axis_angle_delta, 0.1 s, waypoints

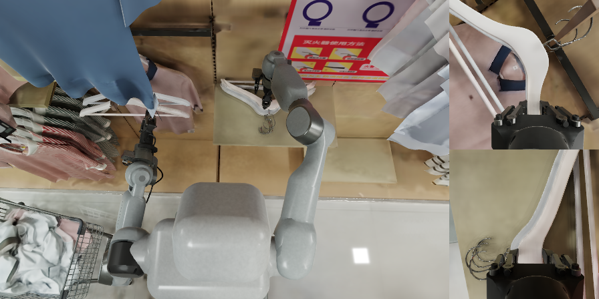R 666 -209 73, 1 0 -100, 99 -14 0, 46. L 546 262 270, 100 1 -2, 2 -51 86, 24. Camera -9 -47 1312, 34 2 -94, 2 -100 -1

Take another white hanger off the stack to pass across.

right position: -0.1 0.0 -0.1; rotation: 0.96 0.19 0.19 0.3; gripper: 0.0
left position: 0.0 0.1 -0.5; rotation: 0.07 -0.91 0.41 0.7; gripper: 0.0
